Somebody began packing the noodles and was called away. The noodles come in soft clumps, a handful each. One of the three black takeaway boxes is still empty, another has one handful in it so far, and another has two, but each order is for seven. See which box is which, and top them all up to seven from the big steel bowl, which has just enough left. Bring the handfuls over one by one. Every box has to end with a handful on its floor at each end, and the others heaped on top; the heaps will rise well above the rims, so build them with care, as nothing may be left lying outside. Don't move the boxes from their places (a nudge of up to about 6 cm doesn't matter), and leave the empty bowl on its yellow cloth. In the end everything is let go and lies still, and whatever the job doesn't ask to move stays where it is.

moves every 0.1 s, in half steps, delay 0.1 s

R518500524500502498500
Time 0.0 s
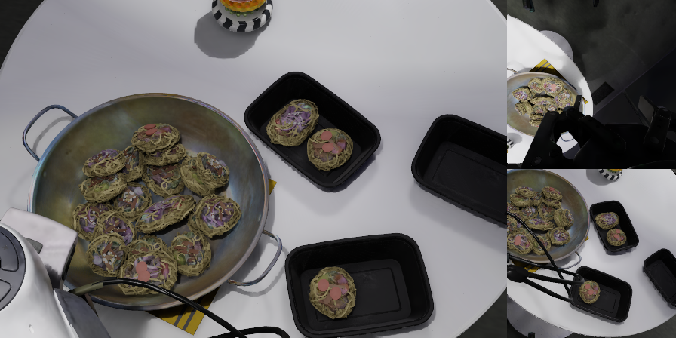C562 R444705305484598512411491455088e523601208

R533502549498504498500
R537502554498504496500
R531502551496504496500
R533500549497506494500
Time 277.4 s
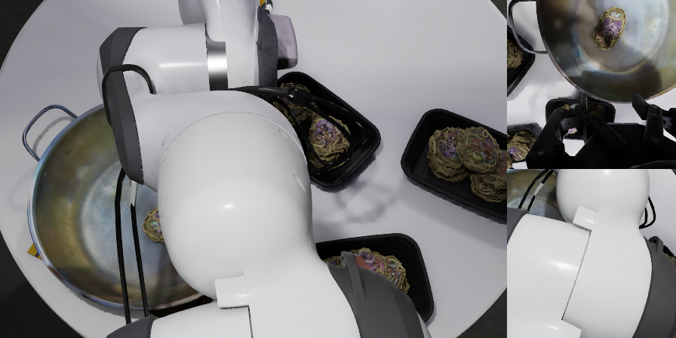C562 R491739390500600501423499564073e504629279

R471500465500526500500
R467498465500522500500
R469496467500518498500
R475498471500516498500
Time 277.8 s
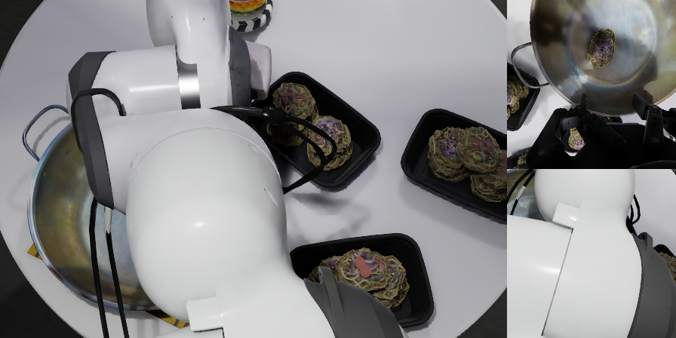C562 R484739383500600500436500577073e501625275

R478498474500514500500
R487498485500508500500
R491498489500506500500
R491500489500506500500
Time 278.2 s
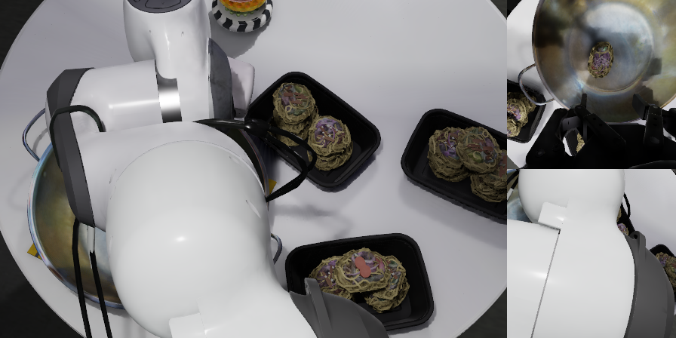C562 R480738379500600500442500582073e499623271

R485500485500506500500
R489498489
R495498493
R495500493502504498500
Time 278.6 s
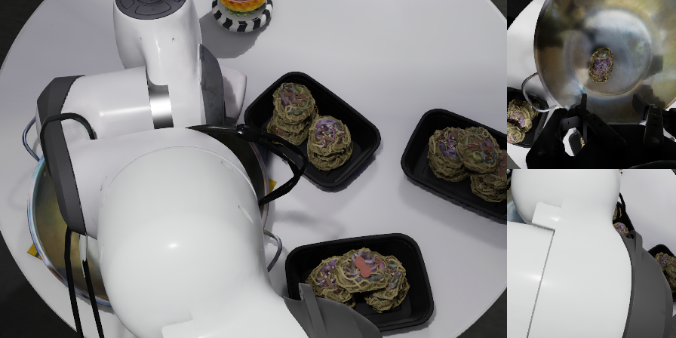C562 R477738376500600499445500583073e499622270

R491500489
R489500489500504498500
R499498494
R504498500
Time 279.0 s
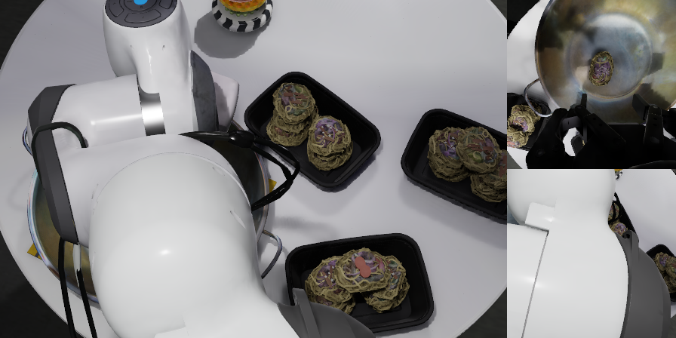C562 R475738374500600500447500585073e498621269

hold
hold
hold
R496528498500502500515
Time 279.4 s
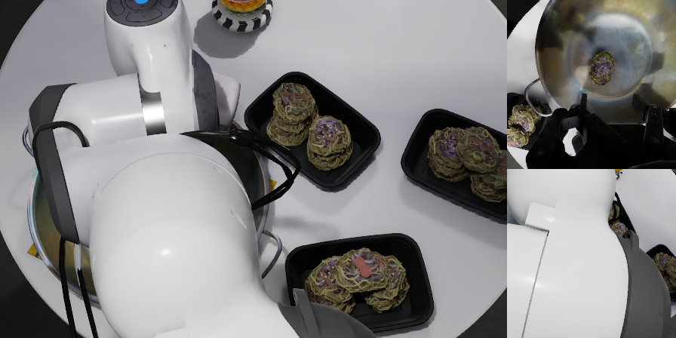C562 R476738374500600500447500585073e498621269

R490556495500506500515
R486572495502510500512
R486566497502510500500
R490550495502510502500
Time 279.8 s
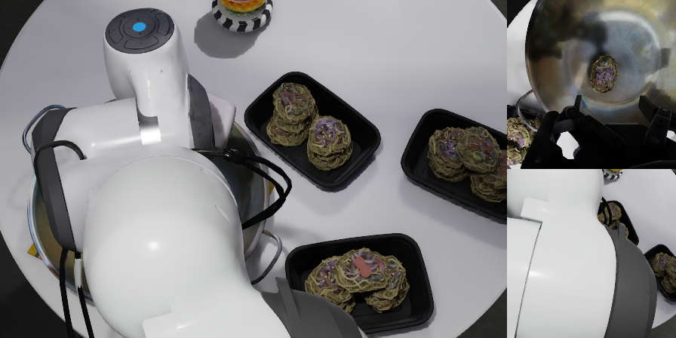C562 R474749373501600499451501587088e496625272

R492550497502508502500
R494550499502506500500
R494548499500506500500
R496542502
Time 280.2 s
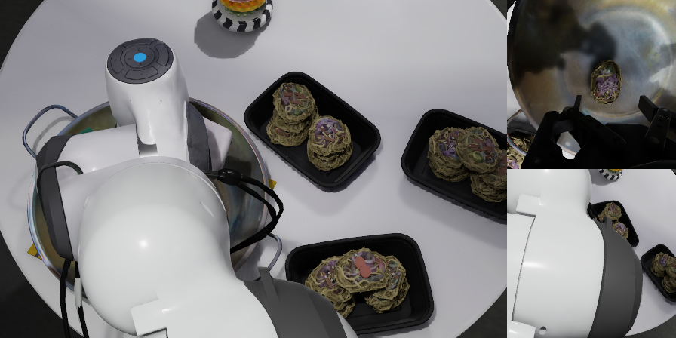C562 R473759372500600500456500590088e493629275

R498538502502504502500
R498538502
R498534502
R498520502
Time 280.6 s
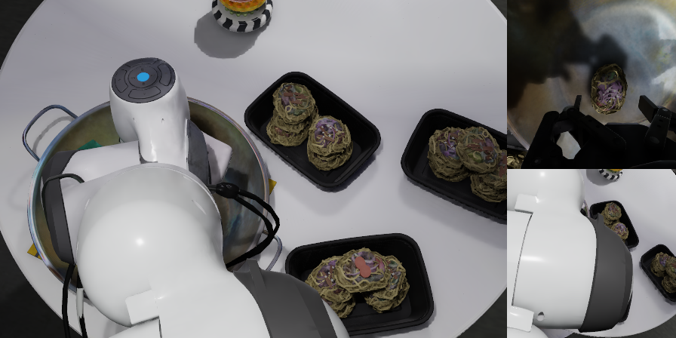C562 R473766372500600500458500591088e492632278

R498514504
R498514502
R500520502
R500516504
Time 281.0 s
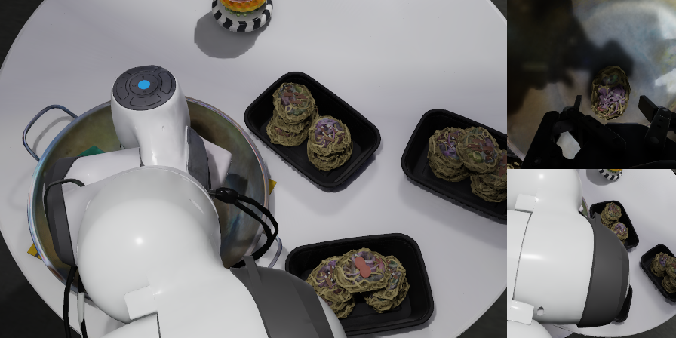C562 R473770372500600500458500591088e492634279

R500512504
R498512502
R498518500
R498516502
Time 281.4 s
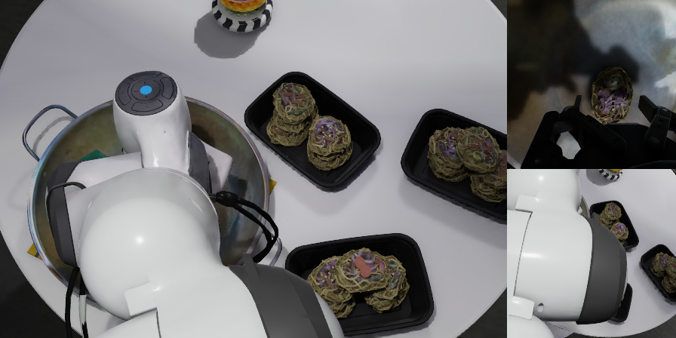C562 R473773372500600500458500591088e491636280

R498506504
hold
hold
hold
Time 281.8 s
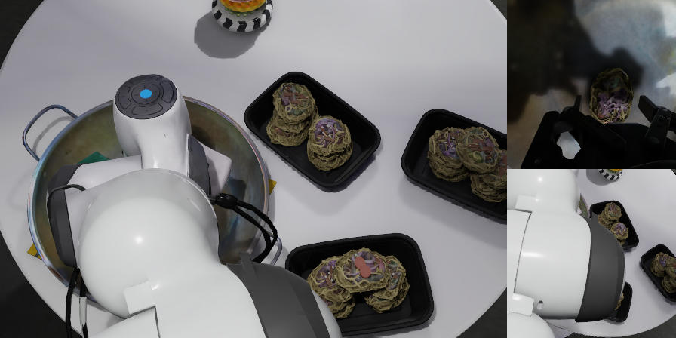C562 R472774372500600501458499591088e491637281

hold
R500502500498500500460
R500500500500500500460
R500500502500500500460
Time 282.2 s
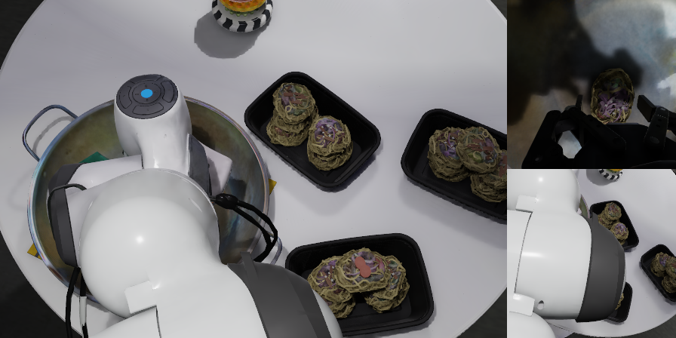C562 R472774372500600500458500591080e491637281

R500500500500500500460
R500500498500500500460
R500502498500500500460
R500500498500500500460
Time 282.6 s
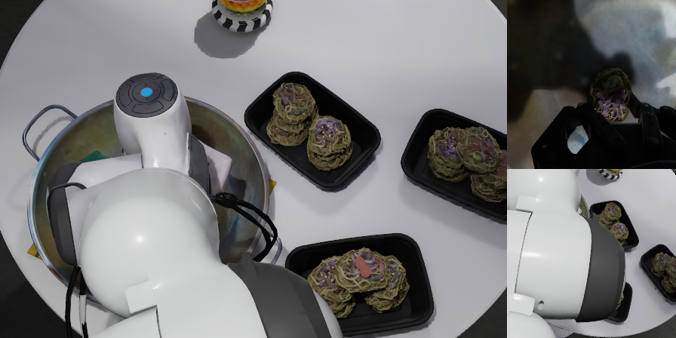C562 R472774373500600500458500591057e491637281

R500498498500500500460
R500488498500500500460
R500478498500500500460
R500464500
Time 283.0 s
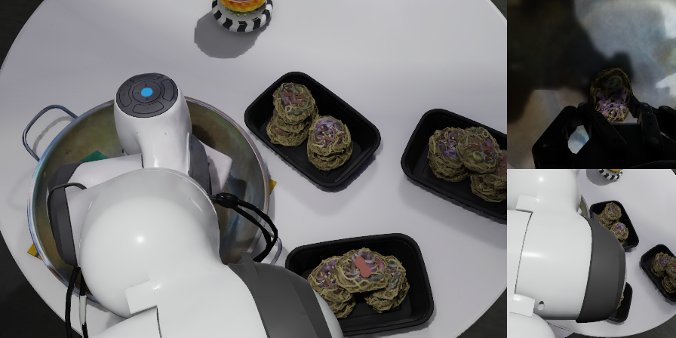C562 R472774372500600500458500591055e491636281

R502458500
R506448501
R506440503500502498490
R521426514498508498490
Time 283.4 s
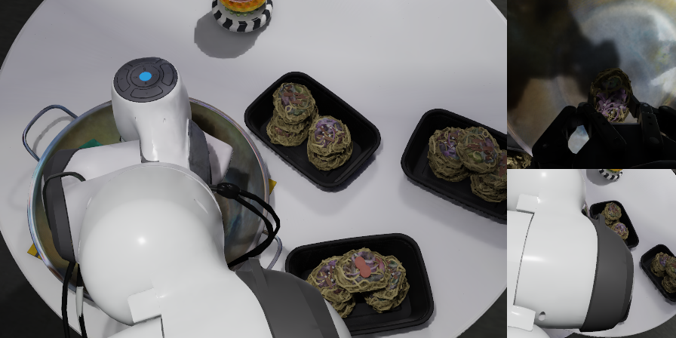C562 R473765373499600500458499591055e493632278

R534418523498512498490
R553420535500514500490
R557426540500516500490
R557432540498514500490
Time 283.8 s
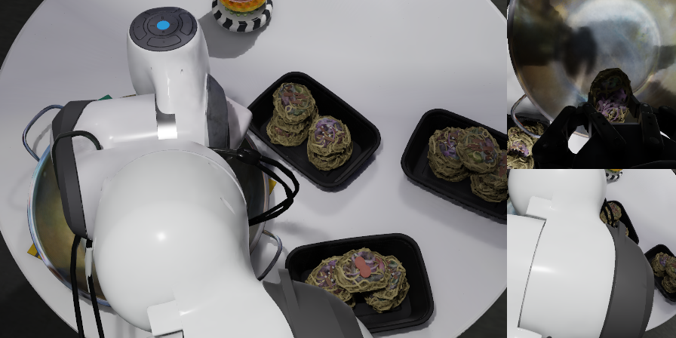C562 R480749378499600500467499594055e496626274

R552430543498512500490
R528456525
R509486507
R494504497
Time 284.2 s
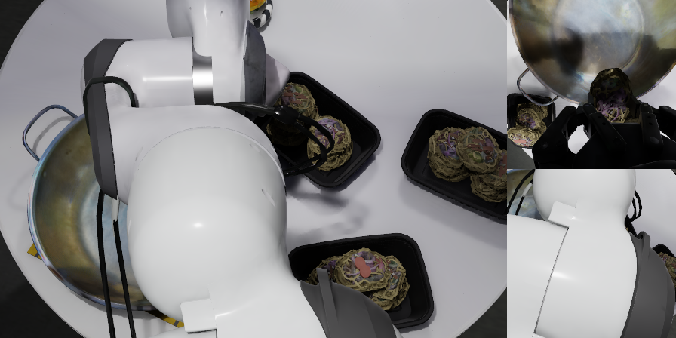C562 R490738385499600499473500596055e500626275

hold
R502494504
R502494502
hold
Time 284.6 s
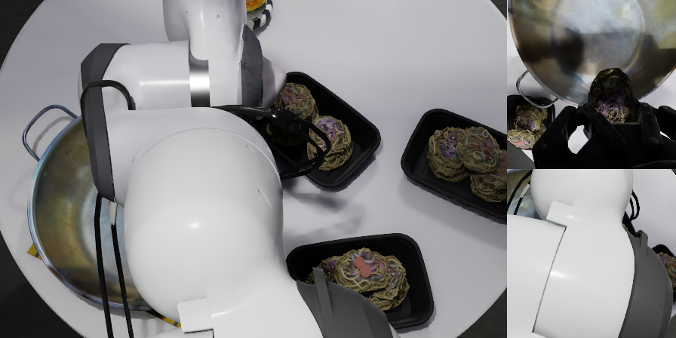C562 R489739384499600499473500596055e500626275

hold
hold
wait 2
R525500516500504498490
R549498535500510498490
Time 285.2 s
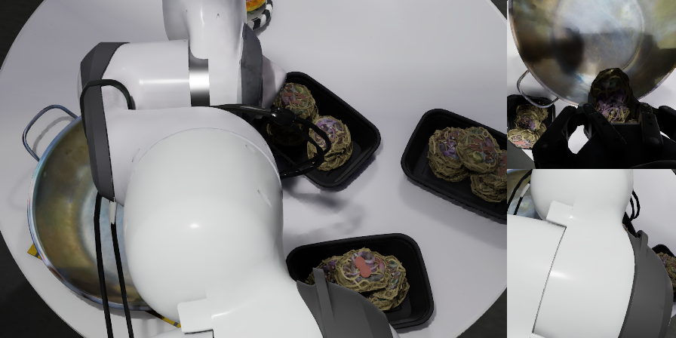C562 R489738384499600499473500596055e500626275

R547500535500508500490
R541500534500512502490
R539498536500516500490
R541498534500514500490
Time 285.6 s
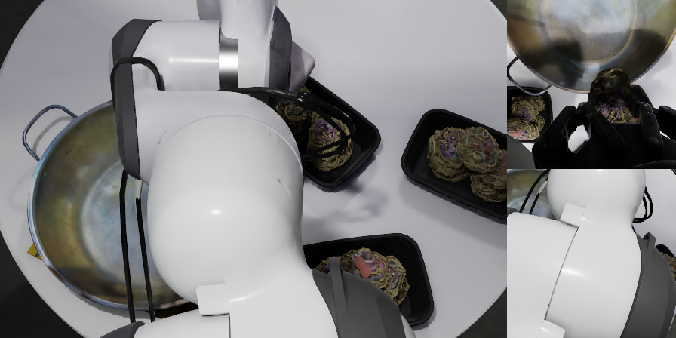C562 R499738391500600500482500598055e502629279

R543500534500514500490
R545498536500518500490
R532498527500512500490
R534502527500510502490
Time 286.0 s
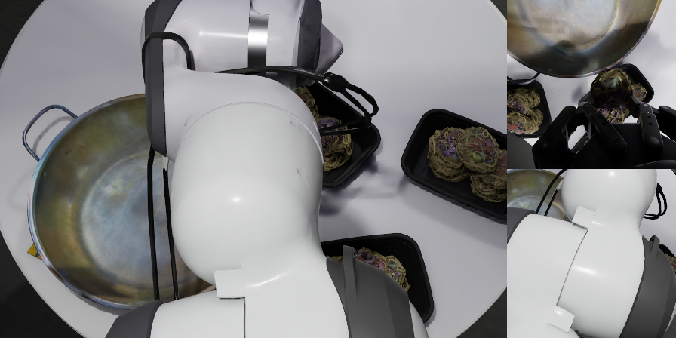C562 R509737398501600500494500600055e504635284

R535502529500514502490
R547506539500516500490
R547514537500512500490
R529524529500510500490
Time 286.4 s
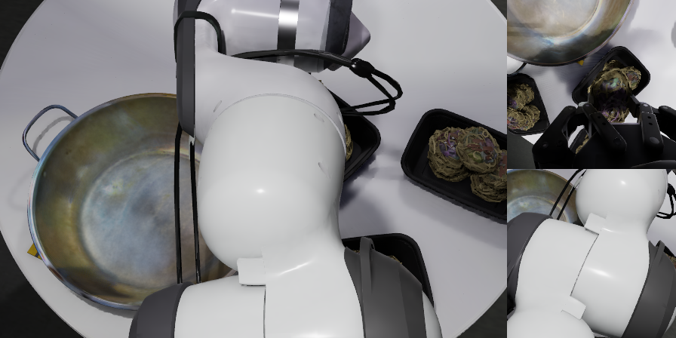C562 R517738404501600500504500600055e508641288

R526528523500508502490
R522534518
R517536514
R505536511
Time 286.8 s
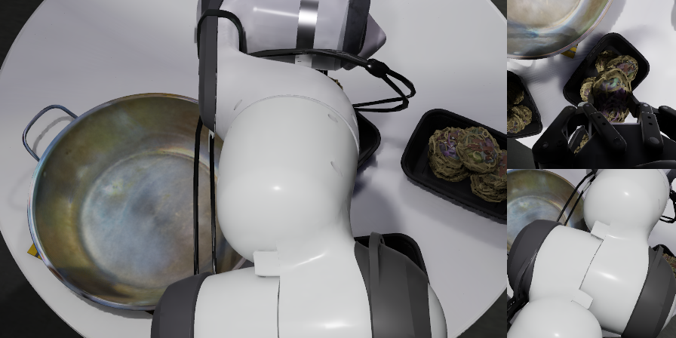C562 R523744408501600500508500600055e510648292

R501532510
R503520506
R502518504
R500516502
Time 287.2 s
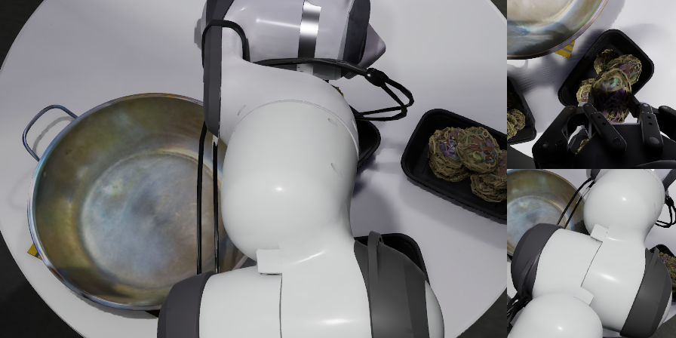C562 R524750409501600500508500600055e511652294

R500520502
R502516502
R500512502
R498514502
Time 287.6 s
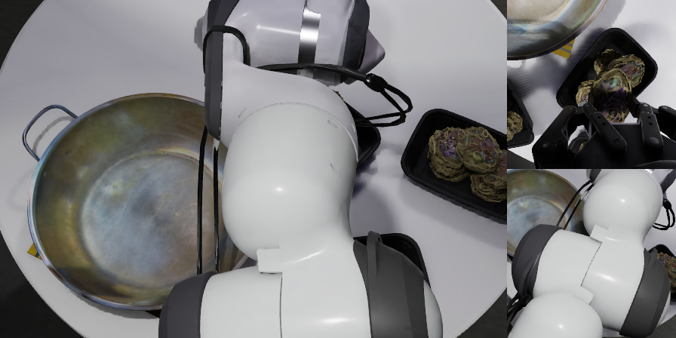C562 R524753409501600500508500600055e511653295

R500518502
R502516502
R500508502
hold
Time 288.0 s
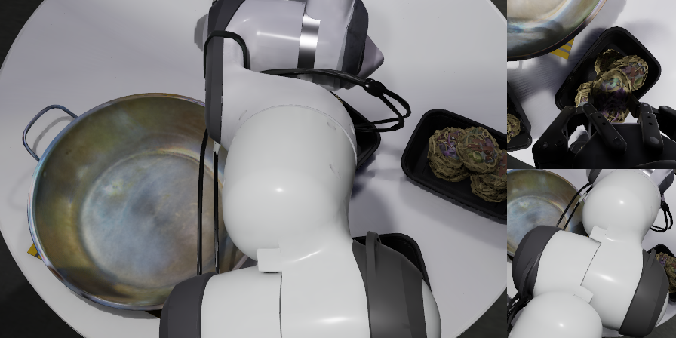C562 R524755409501600500508500600055e511654295

hold
hold
hold
R500500502500502500533
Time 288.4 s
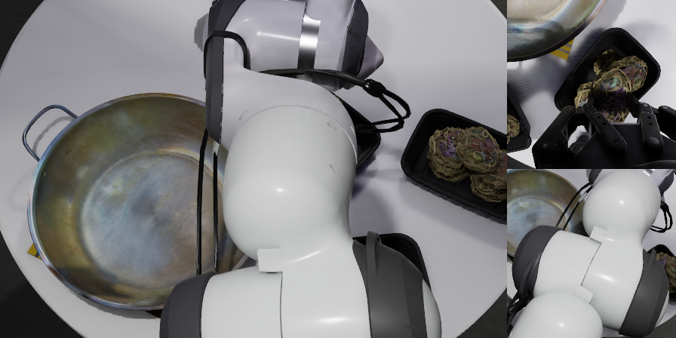C562 R524755409500600500508500600055e511654295

R500500500500502500533
R500500500500500500533
R500500500500500500525
R500482500500500500515
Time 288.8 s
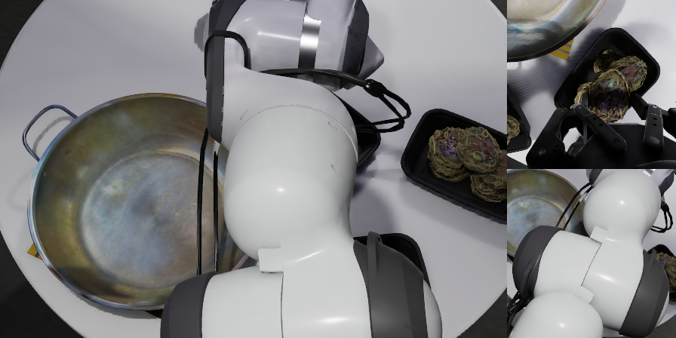C562 R524755410500600500508500600077e511654295

R500466500500502500507
R502440498
R505428494
R511422489498486498500
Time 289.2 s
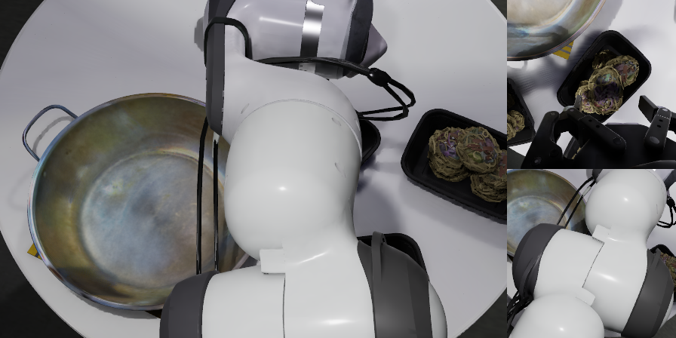C562 R524747410500600501509499600088e511650294

R516422481498472498500
R522434478500466500500
R524446476500466500500
R525460474500466500500
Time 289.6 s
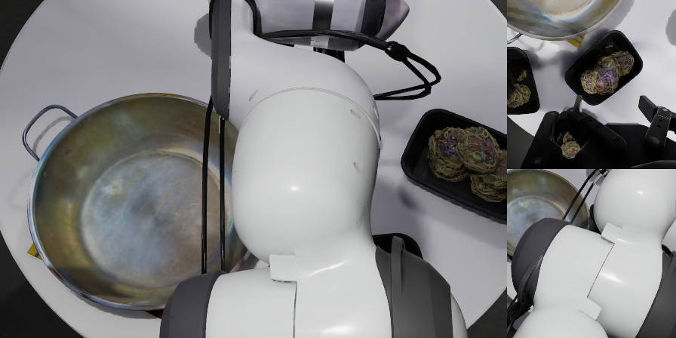C562 R527731407500600501489499599088e513642289

R524462476498466500500
R524462476498466500500
R527462474500466500500
R525464474500464500500
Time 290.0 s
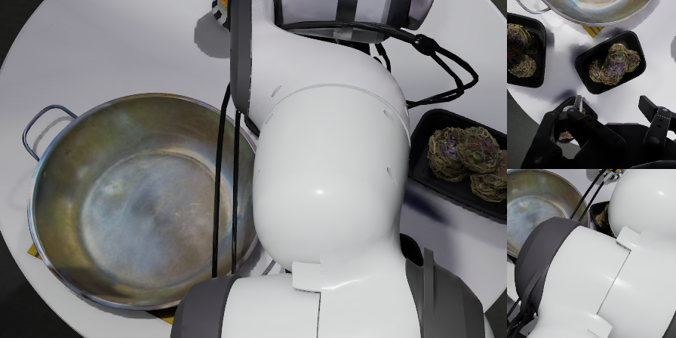C562 R532723403500600500464500593088e515635285

R525462474500464500500
R529458475500466500500
R529458471500466500500
R533448465500466500500
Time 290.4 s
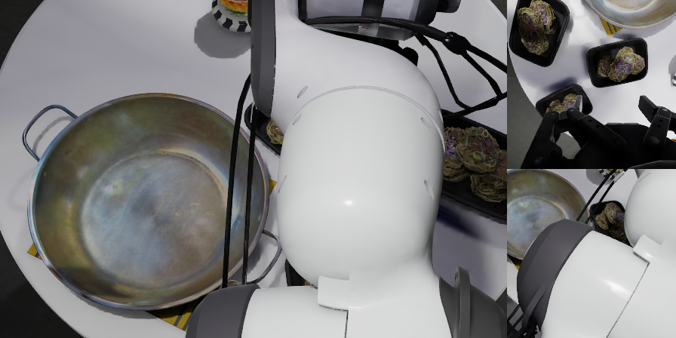C562 R537714398499600501441499580088e518628280

R538440461498466500500
R524462476498482500500
R507492491
R496514502
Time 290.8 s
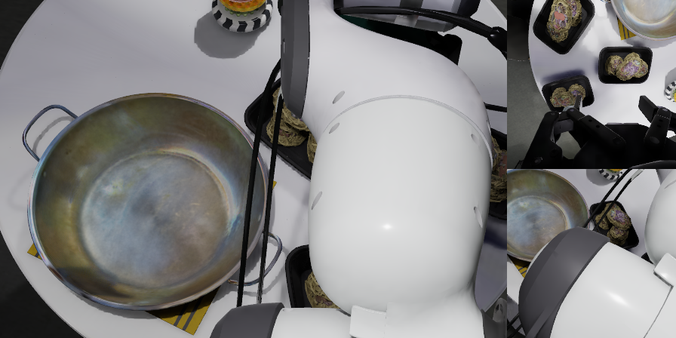C562 R543705392499600500427499569088e521622274

R500506502
R504496498
R502496498
hold
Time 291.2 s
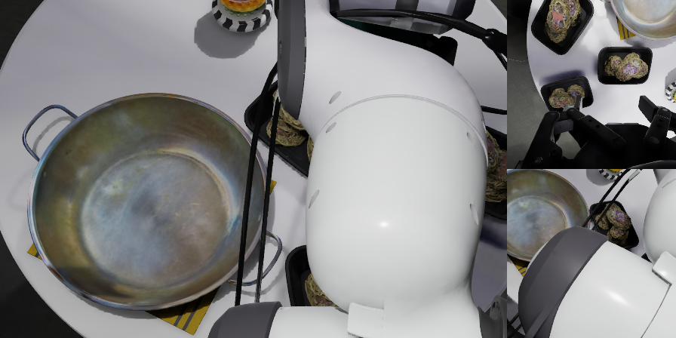C562 R543706392499600500427499569088e521623275

hold
hold
hold
hold
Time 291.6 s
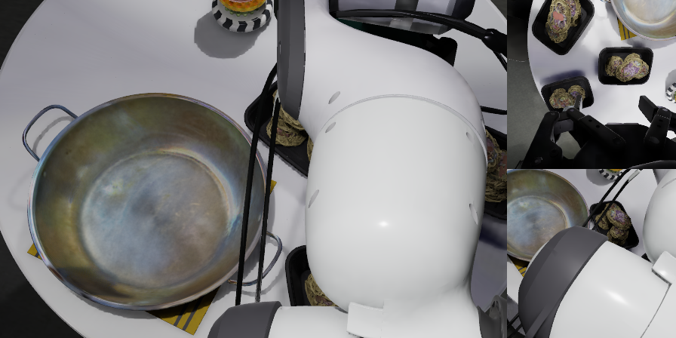C562 R543706392499600500427500569088e521623275

hold
hold
hold
hold
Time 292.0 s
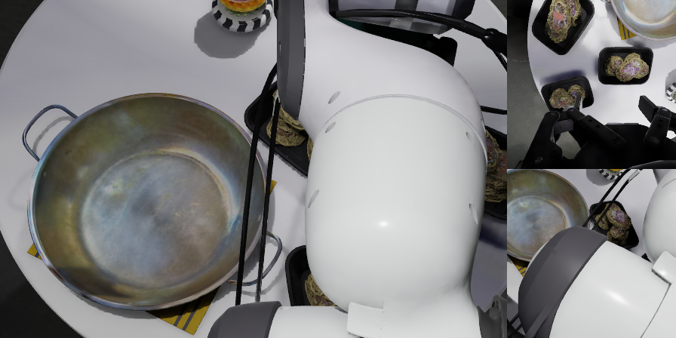C562 R543706392499600500427500569088e521623275

hold
hold
hold
hold
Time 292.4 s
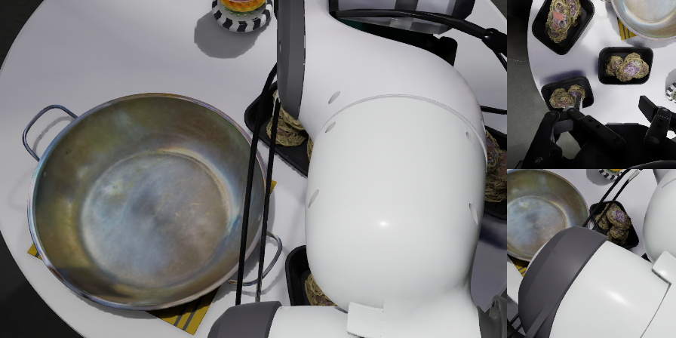C562 R543706392499600500427500569088e521623275

done
